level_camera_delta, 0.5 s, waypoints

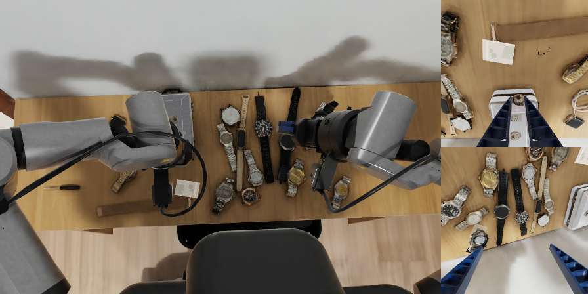R 178 873 246, -24 93 27, -97 -26 4, 100. L -122 969 203, 0 100 0, -100 0 -4, 17. Camera 1050, 0 97 24, 100 0 0

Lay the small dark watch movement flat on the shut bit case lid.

R501500500500500500501 L505515561501501500497
